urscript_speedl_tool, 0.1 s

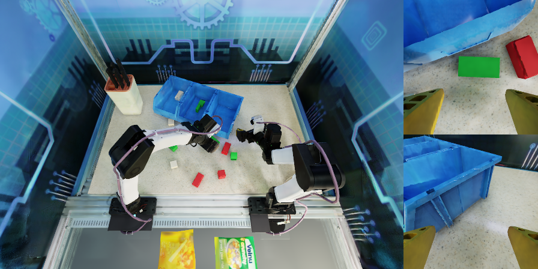R 231 762 481, -38 41 83, 92 4 40, 97. L 30 794 417, 30 90 32, 72 0 -69, 78. Camera 847, 0 87 50, 100 0 0

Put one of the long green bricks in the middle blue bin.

speedl(in_tool([0.000, 0.000, 0.000, 0.00, 0.00, 0.00]), a=5) # right
rq_move(0) # right
speedl(in_tool([-0.004, -0.001, 0.000, 0.00, 0.00, 0.00]), a=5) # left
rq_move(50) # left
